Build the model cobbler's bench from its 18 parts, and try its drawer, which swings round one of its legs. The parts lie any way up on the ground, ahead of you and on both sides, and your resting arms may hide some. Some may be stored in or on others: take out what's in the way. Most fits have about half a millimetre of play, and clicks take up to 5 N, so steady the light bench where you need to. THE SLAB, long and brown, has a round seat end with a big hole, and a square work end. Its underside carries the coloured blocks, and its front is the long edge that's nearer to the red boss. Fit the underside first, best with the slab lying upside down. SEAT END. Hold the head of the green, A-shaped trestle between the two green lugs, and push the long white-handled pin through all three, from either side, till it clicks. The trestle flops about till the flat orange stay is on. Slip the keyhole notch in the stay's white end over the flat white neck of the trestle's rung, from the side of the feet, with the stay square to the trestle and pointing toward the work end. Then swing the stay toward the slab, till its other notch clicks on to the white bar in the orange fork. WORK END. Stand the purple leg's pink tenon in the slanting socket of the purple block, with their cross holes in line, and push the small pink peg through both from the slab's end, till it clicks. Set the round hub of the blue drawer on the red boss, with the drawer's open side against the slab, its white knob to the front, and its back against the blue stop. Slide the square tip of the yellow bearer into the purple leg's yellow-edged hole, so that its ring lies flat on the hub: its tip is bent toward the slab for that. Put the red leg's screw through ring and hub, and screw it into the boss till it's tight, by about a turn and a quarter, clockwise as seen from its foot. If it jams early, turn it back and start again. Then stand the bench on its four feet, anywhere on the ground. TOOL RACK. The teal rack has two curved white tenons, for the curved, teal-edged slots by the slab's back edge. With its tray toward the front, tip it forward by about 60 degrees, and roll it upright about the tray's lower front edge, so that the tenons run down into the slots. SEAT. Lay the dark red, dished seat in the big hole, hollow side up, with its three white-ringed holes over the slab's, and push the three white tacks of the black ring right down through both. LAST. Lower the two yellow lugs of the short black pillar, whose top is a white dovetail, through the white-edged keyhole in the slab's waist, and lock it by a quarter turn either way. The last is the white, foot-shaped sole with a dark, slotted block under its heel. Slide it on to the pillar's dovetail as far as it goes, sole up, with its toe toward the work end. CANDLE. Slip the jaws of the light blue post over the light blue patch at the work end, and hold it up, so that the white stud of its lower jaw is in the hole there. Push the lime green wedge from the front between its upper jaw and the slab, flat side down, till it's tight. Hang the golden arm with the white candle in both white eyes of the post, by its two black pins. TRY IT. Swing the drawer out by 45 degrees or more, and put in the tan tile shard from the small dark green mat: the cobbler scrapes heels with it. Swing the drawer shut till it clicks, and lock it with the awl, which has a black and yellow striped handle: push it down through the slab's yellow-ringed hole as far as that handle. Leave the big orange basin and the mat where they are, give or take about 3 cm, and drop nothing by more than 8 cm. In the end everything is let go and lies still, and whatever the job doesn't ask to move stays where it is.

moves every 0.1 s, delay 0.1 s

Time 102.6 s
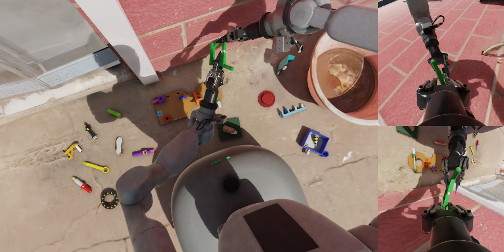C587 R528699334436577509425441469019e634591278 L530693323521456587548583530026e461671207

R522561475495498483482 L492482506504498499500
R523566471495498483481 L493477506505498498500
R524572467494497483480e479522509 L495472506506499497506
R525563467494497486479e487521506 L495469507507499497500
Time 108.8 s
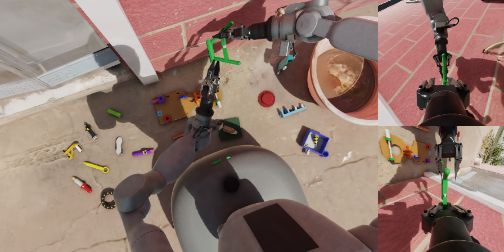C587 R523692336415551512448421468012e641601276 L525693316519453586548581534041e459673201

R497498497 L502502493
R497498497 L503503492
R497498498 L503505492e503507487
R497499498 L504504492e503508486
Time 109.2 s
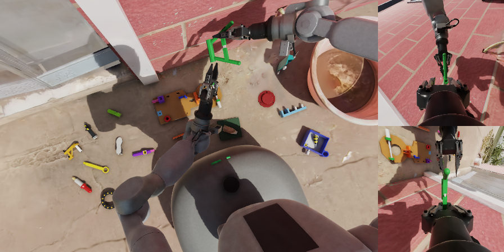C587 R523691336415551512448421468012e641601276 L525695312519453586548581534041e459674198

R498499498 L500504494
R499499498 L501502494
L502502494
L504501496
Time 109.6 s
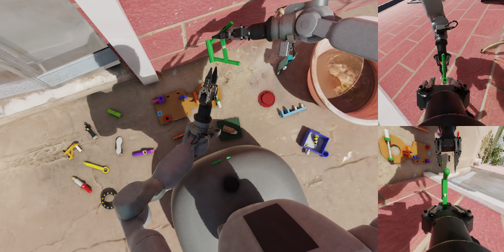C587 R523691335415551511448421468012e641601276 L524696310518453586548581534041e459676195

L504500498e504505492
L504500499e504505493
L502500500
L503499501
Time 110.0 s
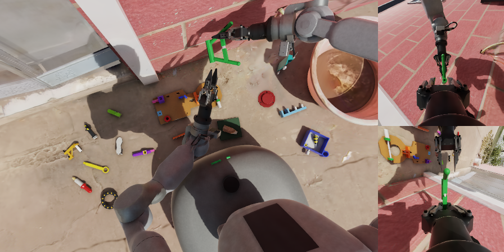C587 R523691335415551511448421468012e641601276 L524697309518453586548581534041e459677193

L504499500
L504499500
L503499500
hold
hold
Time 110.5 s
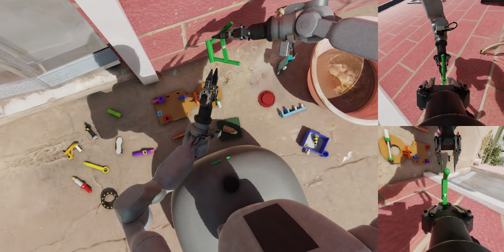C587 R523691335415551511448421468012e642600275 L524696309519453586548581534041e459677193

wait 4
R511504498501500492490
R523508496501501484490
R524516493501501482490
R521527488501501482490
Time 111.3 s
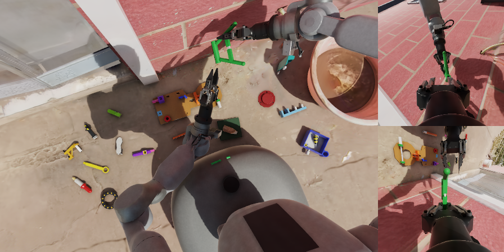C587 R529693335423563513437430468012e643596275 L525696309519453586549581534041e460677193

R511521489500500489490
R503520490500499491490
R506530492501500489490
R505534488501500488490e489508507
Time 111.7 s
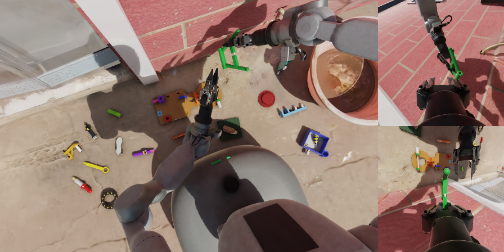C587 R534703332436575515425442468012e641594275 L525696309519453586549581534041e460677193

R503537486500500489490e488512507
R499535488500500491490
R498536489501500491490
R499525493501500493490
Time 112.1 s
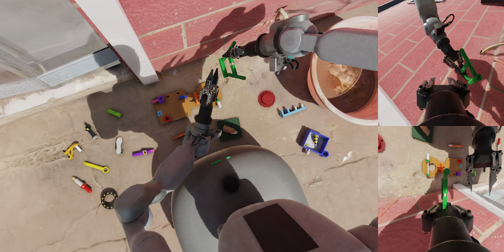C587 R535719327449585516416456468012e635598278 L525696309519453586549581534041e460677193

R499526492500500494490
R499531493500500493490
R499539489500500492490
R499526494501500494490e487515505
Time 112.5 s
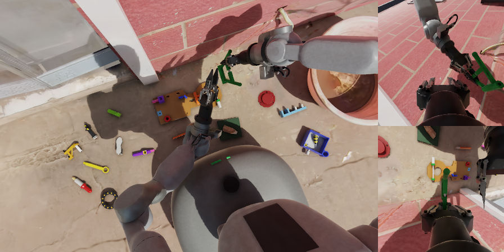C587 R535728324456589516413463468012e629601281 L525696309519453586549581534041e460677193

R498525494500500495490e488517504
R496530495501501495490
R496537492501500493490
R496525492500499495490
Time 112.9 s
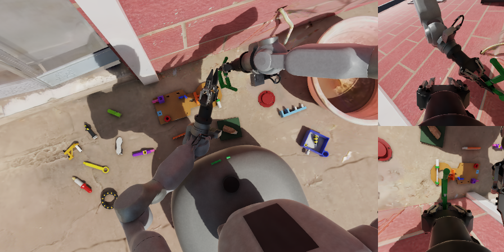C587 R534742321465592517409471469012e622609283 L525696309519453586549581534041e460677193

R497524495500500496490
R498529496501501495490
R497532492500500495490
R496525494500500496490
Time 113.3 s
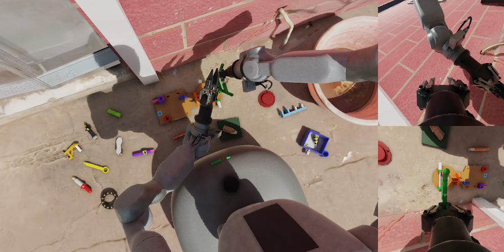C587 R533751318470594517408476469012e615614284 L525696309519453586549581534041e460677193

R499515499501500497490
R499513499e496513498
R500514501e497514498
R500513500
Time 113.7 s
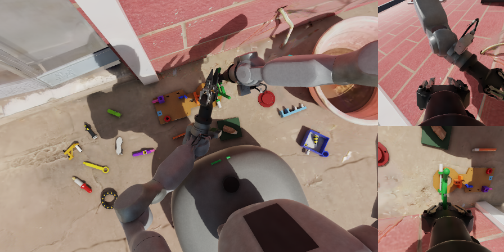C587 R533757317473595517407479468012e611619284 L525696309519453586549581534041e460677193

R499510501
R499509500500500499490
R499509500
R500509501
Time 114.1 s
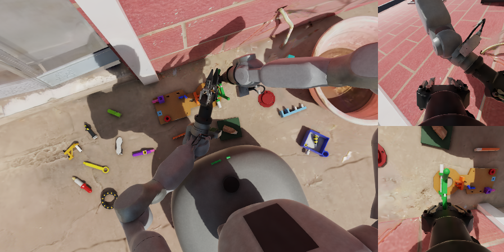C587 R533761317474595517407480469012e610622284 L525696309519453586549581534041e460677193

R500509500
R500507500
R500504500
R500502500
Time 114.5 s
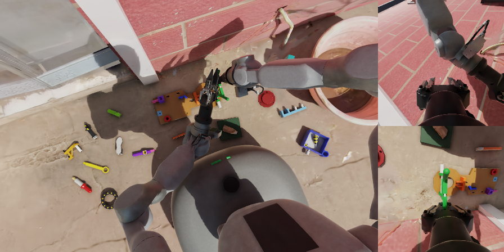C587 R532764317474595517407480469012e609624283 L525696309519453586549581534041e459677192

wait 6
L489487491494499494500
L479474482489498488500
L476464476488499485500
L480462477488500484500
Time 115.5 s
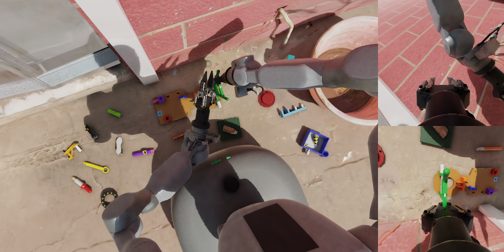C587 R532764317474595517407480469012e608624283 L518692305512462592555579526041e451674185

L480466478487499484500
L483469478487499485500e475483465
L485474479487499485500e480485468
L484477481487498484500
